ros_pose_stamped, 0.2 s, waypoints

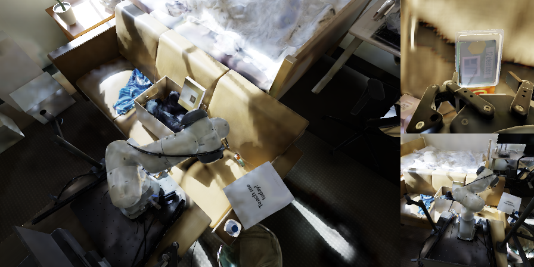R 459 11 -257, -15 -21 -97, -98 -9 18, 88. Camera 47 -350 1056, 33 31 -89, 68 -73 0
pose: {position: {x: 0.4586, y: 0.0109, z: -0.2570}, orientation: {x: 0.738, y: -0.662, z: 0.013, w: 0.130}}
gripper: {position: 0.0878}

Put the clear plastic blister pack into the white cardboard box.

pose: {position: {x: 0.4591, y: 0.0091, z: -0.2798}, orientation: {x: 0.741, y: -0.657, z: 0.007, w: 0.140}}
gripper: {position: 0.0877}
